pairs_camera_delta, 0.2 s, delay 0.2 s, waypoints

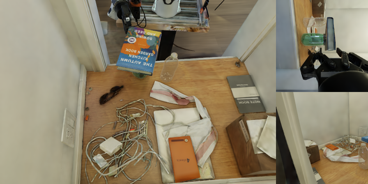R -41 -305 872, 27 87 -42, 0 -43 -90, 66. Camera 815, 0 -45 -89

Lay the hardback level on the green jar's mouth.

position x=+0 y=-19 z=-2 rotation rx=-1.1 ry=+0.0 rz=+0.6 grip=-1
